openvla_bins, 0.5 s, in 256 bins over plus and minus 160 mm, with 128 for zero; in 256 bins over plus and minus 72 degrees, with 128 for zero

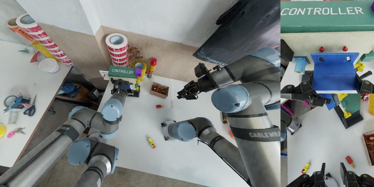R 230 9 487, -60 41 69, 38 -62 69, 33. L -112 -34 611, -1 -33 94, 100 9 4, 72. Camera 762, 7 -38 -92

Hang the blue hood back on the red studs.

128 128 128 128 128 128 97 129 122 131 128 128 128 95
